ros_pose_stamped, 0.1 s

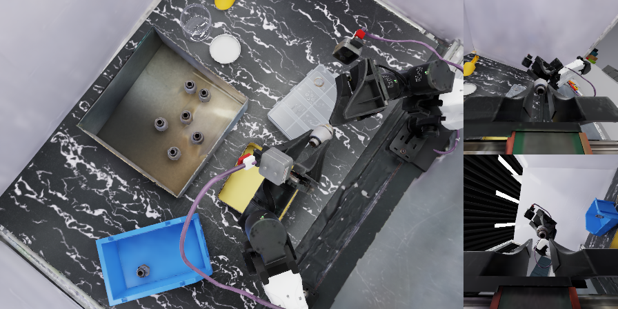R 213 -94 328, 56 73 38, 23 30 -93, 41. L 224 -19 353, 8 -98 17, -91 0 41, 31. Camera 274 166 1027, 8 -11 -99, -80 -59 0
right_pose: {position: {x: 0.2130, y: -0.0937, z: 0.3278}, orientation: {x: -0.528, y: 0.178, z: -0.268, w: 0.786}}
right_gripper: {position: 0.0412}
left_pose: {position: {x: 0.2242, y: -0.0193, z: 0.3526}, orientation: {x: 0.555, y: -0.327, z: 0.438, w: 0.627}}
left_gripper: {position: 0.0311}

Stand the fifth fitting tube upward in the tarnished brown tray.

right_pose: {position: {x: 0.2458, y: -0.1033, z: 0.2614}, orientation: {x: -0.643, y: 0.184, z: -0.346, w: 0.658}}
right_gripper: {position: 0.0561}
left_pose: {position: {x: 0.2819, y: 0.0064, z: 0.3133}, orientation: {x: 0.688, y: -0.193, z: 0.408, w: 0.569}}
left_gripper: {position: 0.0000}
